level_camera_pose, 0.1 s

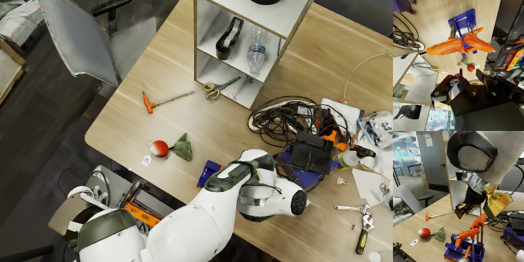R 130 1077 131, -39 86 33, -68 -4 -73, 42. Camera 1345, 1 97 26, 100 -1 0
R532769283461586533432496427042

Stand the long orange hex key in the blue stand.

R524781301465593506456489411042
